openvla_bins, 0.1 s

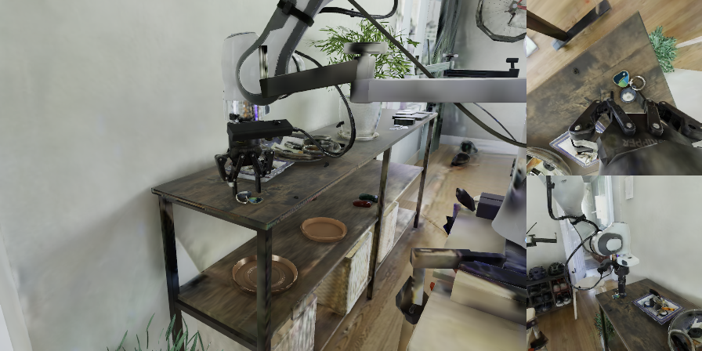R -40 36 847, 3 95 32, -93 14 -34, 54. Camera 322, 0 -95 -32

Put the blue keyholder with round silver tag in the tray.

128 128 128 128 128 128 156
